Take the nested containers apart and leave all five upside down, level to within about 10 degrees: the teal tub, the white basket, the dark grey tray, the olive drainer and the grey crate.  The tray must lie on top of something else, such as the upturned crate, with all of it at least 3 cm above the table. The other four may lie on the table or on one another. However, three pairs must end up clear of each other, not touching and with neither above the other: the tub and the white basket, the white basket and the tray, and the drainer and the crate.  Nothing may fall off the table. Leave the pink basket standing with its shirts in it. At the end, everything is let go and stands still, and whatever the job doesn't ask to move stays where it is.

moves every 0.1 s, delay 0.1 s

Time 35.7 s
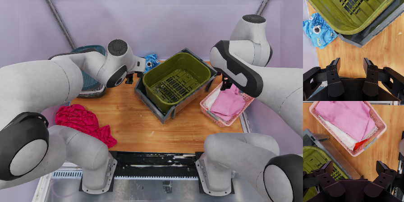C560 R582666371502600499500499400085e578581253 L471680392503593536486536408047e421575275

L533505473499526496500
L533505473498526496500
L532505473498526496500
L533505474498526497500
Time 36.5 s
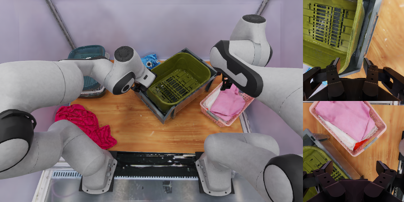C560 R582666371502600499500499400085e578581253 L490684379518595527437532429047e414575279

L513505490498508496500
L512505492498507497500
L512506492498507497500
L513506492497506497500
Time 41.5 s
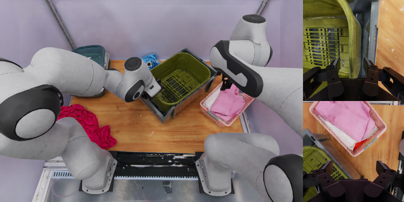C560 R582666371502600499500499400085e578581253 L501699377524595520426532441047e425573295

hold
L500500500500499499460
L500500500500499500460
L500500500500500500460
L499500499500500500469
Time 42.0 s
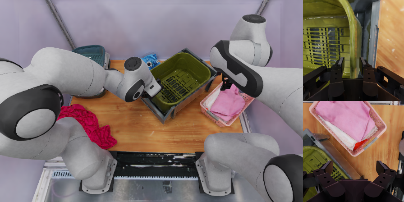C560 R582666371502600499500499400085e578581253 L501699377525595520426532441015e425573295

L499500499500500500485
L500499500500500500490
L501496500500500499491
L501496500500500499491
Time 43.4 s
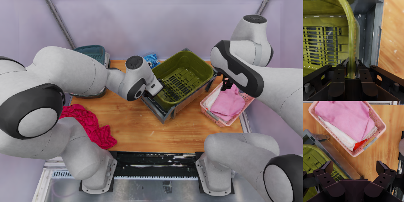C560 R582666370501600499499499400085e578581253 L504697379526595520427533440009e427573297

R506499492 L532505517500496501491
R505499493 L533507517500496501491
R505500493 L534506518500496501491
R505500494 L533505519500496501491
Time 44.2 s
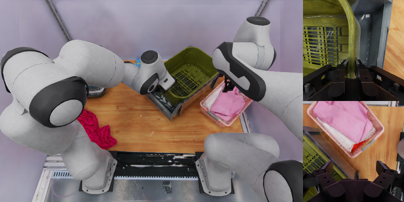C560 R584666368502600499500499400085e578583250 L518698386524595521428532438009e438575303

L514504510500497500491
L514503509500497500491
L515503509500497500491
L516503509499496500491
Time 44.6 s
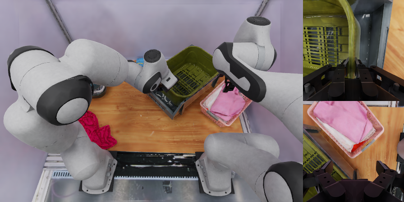C560 R584666368502600499500499400085e578583249 L519698387524595521429532438009e440576305

L515503509499496500491
L513503508500497500491
L511504507500497500491
L509504505
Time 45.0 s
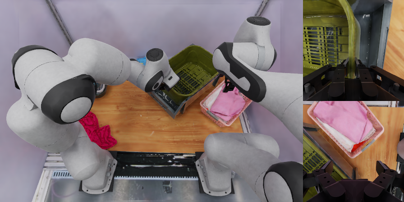C560 R584666368502600499500499400085e578583249 L522698389524595521429532437009e442576306

L507504504
L507504504
L507503504
L506503504
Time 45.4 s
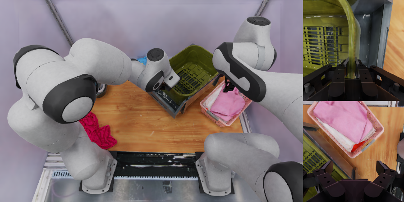C560 R584666368502600499500499400085e578583249 L523698389524595521430532437009e443576306

L504503504
L501502504
L498501503
L497499503
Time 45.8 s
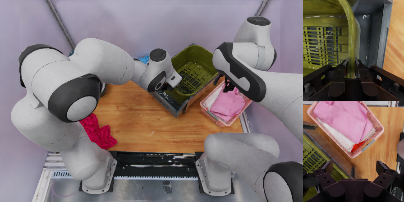C560 R584666368502600499500499400085e578583250 L524699389524595521431532435009e444577307

L496498502
L497498502
L497498501
L498498500
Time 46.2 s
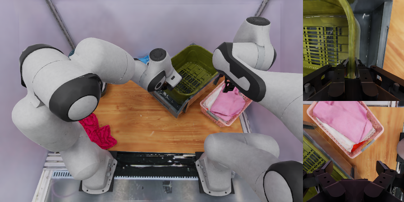C560 R584666368502600499500499400085e578583250 L524699390523595521431532435009e444577308

R500499502 L499498499
L500499498
L500499498
L500499498
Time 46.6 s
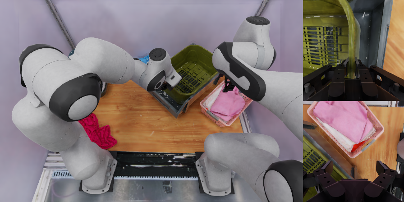C560 R584666368502600499500499400085e578582250 L524699390523595522431532435009e444577308

L500499498
L500499498
L500499498
L499499498
L499499498
L499499498
L499499498
L499489498502500498491
L499480498503500496491
L499468498505500495491
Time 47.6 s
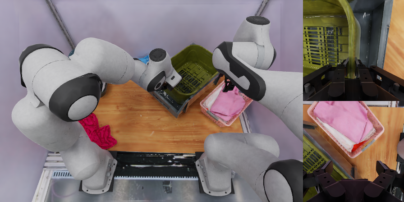C560 R584666368502600499500499400085e578582250 L524698390524594523431533436009e443577307

L498459498505500494491
L497448498505500493491
L495442497505500494490
L494437496504500495490
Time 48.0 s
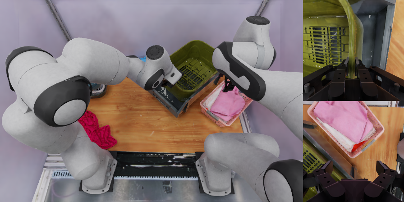C560 R584666368502600499500499400085e578582250 L525688391529592528433540438010e438575303

L493433496504500495490
L493430496503499496490
L492429496502499497490
L493428497
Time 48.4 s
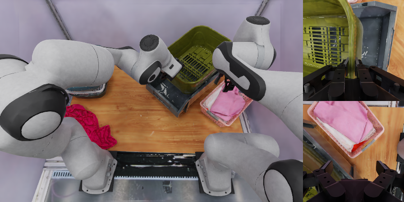C560 R584666368502600499500499400085e578582250 L525669391535588533435548441010e428573295

L494426498
L496447500
L497468501
L498489501
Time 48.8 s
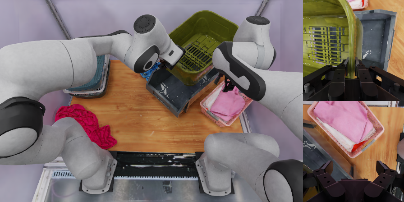C560 R584666368502600499500499400085e578582250 L524649390537586534437550441010e420573288

L499502501498500503490
L499505501498500503490
L499504501498500502490
L500502502
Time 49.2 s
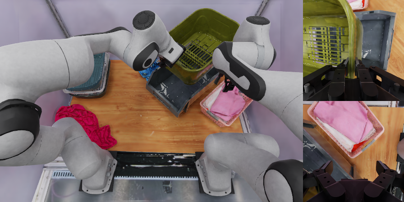C560 R584666368502600499500499400085e578582250 L523648389536587534436549441010e419573287

L501501503
L502500503
L503499503
L504500503
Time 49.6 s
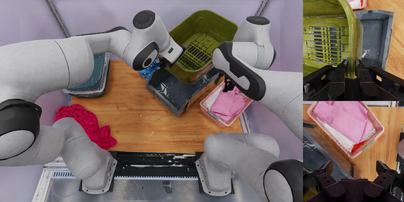C560 R584666368502600499500499400085e578582250 L523648389535587533436549441010e419573287

L503500502
L503501501
hold
hold
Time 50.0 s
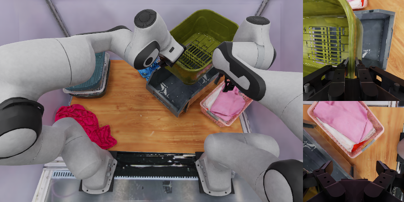C560 R584666368502600499500499400085e578582250 L524648390535588533436548441010e420573288

hold
hold
hold
R489500498502507498487 L486493495499493500490
R477499496504515496487 L473487490498485500490
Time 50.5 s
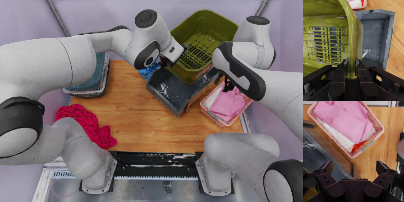C560 R584666368502600499498499400083e578582250 L524648390535588533436548440010e420573287

R477499496504514496489 L472486489498485500490
R470499493506516495500 L462480485499482501490
R467498491508518496500 L455476482500480501490
R472497490507516498500 L459481483500483501490
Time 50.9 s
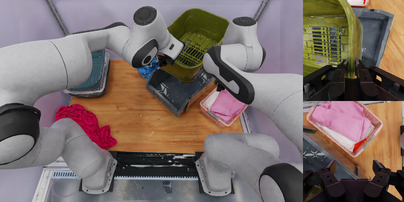C560 R577666369511599501482503402072e575583249 L518645389529589534448545428010e418574283

R469497488508517498500 L455481481500482501490
R467496488508519498500 L451482479500481502490
R472497489507517499500 L457487482501483502490
R471498489507517499500 L454485480501483502490
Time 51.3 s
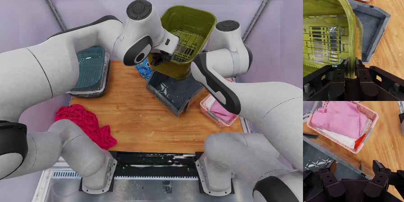C560 R570666367517599505467510406072e573585246 L509639385523591536459542419010e414575276

R471498489507518499500 L452484479501482502490
R473498489506517499500 L452485480501483502490
R473498489506517499500 L449484478502483502490
R474497489505517499500 L447483477502483502490
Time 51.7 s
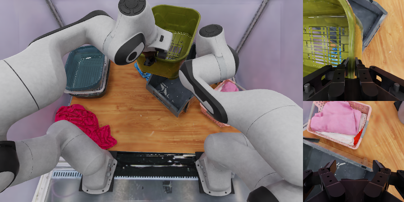C560 R560666366523597508452519414072e569587244 L498634381515592536474539412010e410578267

R474495490505518498500 L445483475502482502490
R468496490507518499500 L444482474502482503490
R463497489508517500500 L444482474502483503490
R459499488508516500500 L444482474503483503490
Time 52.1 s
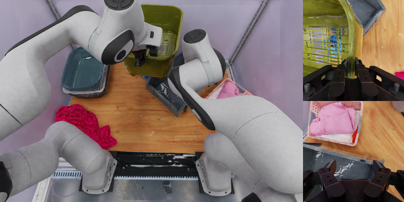C560 R552666365528595511439527425072e566588243 L486628374509593536489536408010e407582258

R470498490506511501500 L456488481503488502490
R469503491508506503500 L456489481503488502490
R467507493511501506500 L455489480503488502490
R460512494514498507500 L451488477502487503490
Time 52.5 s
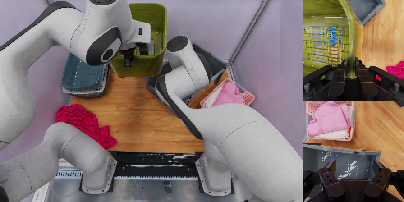C560 R542667364530594517434533433072e564590241 L476623369504593535499535406010e405587250

R470511493511498506500 L459490482503489503490
R473514491512496506500 L457488481503489503490
R474514493512493507500 L455486480503488503490
R471516494514491508500 L450484478502486503490
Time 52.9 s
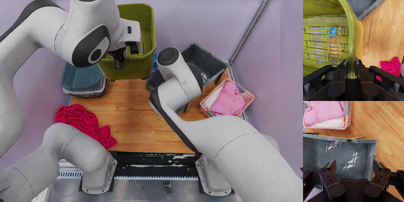C560 R531671363525593529436538433072e565592238 L467620364500594534508534406010e404591244

R480513494510494507500 L458487483503489503490
R479516494511494505500 L457484483503489502490
R477518496513494504500 L455484482503488502490
R472522498515493504500 L450482479502486502490
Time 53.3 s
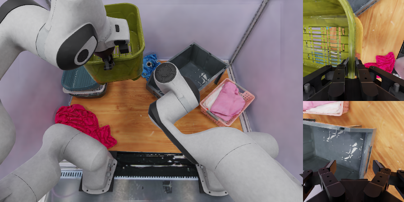C560 R523676363518590541441543432072e567594235 L457616358496594533518533407010e404595239

R480518496512495503500 L458486483502489502490
R484521498511498499500 L457485482502489502490
R486524501511501496500 L455484481502488502490
R484528505513502493500 L450483479501487503490
